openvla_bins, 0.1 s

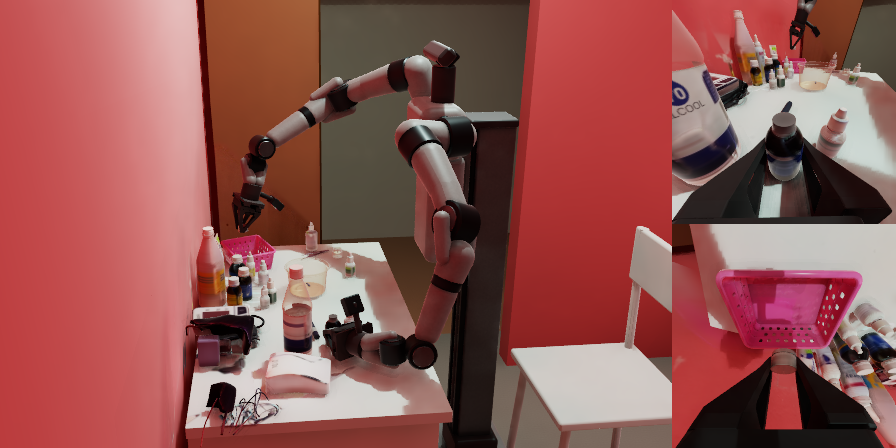R -278 10 2122, -28 94 19, 46 30 -83, 27. L -7 253 1705, -57 -13 81, 82 -20 54, 38. Camera 857, 0 -94 -34

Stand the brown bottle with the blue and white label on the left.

126 128 130 128 130 128 45 128 128 128 128 128 128 61
